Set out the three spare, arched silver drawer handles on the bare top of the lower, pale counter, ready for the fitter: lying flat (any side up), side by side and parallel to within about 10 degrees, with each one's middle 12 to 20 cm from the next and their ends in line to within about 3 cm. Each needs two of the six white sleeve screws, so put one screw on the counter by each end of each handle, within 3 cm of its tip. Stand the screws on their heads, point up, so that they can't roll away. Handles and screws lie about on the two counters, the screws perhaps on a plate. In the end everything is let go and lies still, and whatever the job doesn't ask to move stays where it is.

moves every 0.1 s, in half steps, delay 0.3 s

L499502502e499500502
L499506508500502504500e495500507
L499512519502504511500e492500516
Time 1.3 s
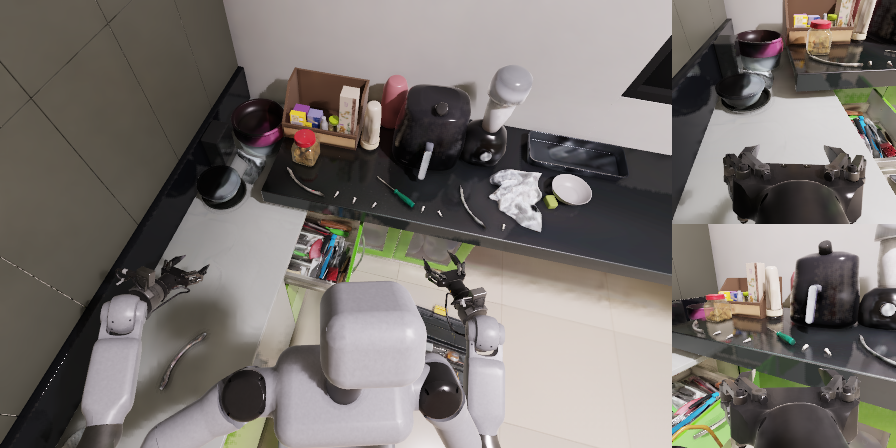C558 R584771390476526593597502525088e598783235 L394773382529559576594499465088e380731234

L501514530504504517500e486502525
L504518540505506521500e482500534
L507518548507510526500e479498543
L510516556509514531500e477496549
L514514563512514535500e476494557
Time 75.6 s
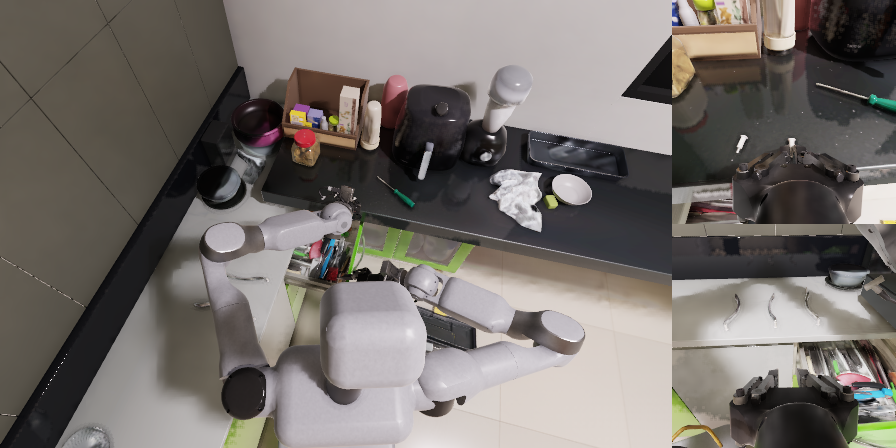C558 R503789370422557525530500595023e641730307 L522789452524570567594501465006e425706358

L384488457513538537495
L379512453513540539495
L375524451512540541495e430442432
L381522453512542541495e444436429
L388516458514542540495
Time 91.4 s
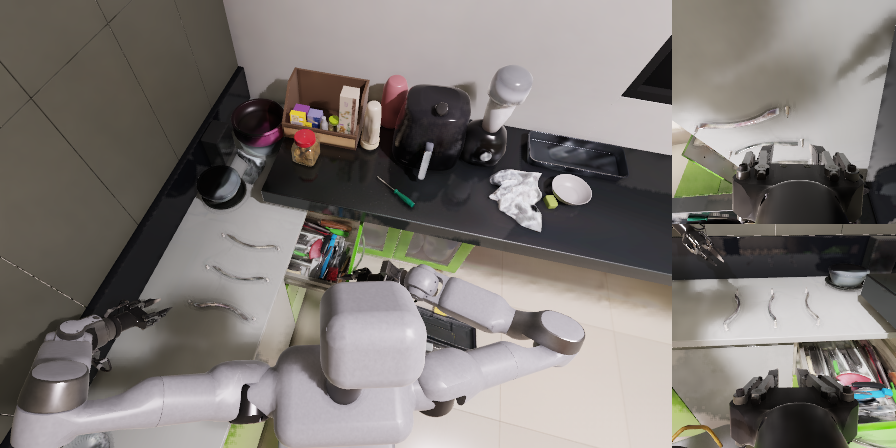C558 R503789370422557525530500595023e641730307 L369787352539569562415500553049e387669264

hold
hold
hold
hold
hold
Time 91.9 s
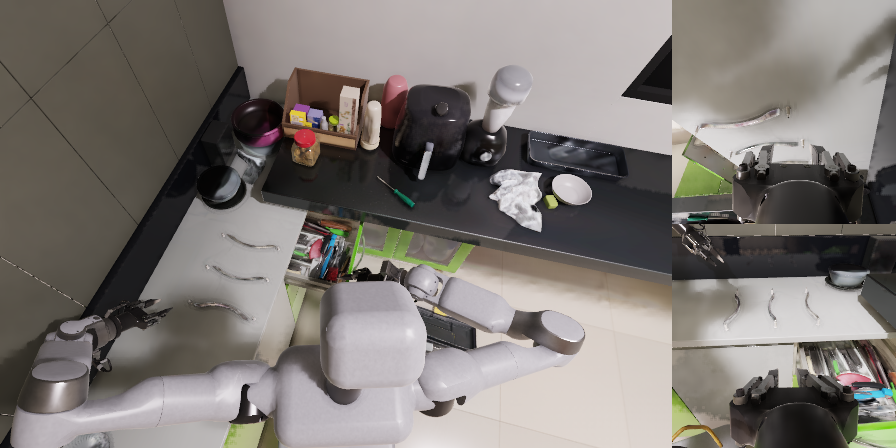C558 R503789370422557525530500595023e641730307 L369788352539569562415500553049e387669264

hold
hold
hold
hold
hold
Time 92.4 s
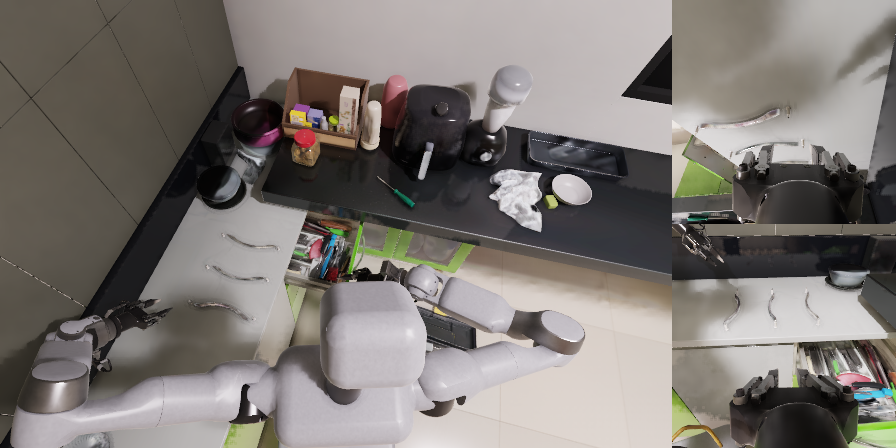C558 R503789370422557525530500595023e641730307 L369788352539569562415500553049e387669264

done
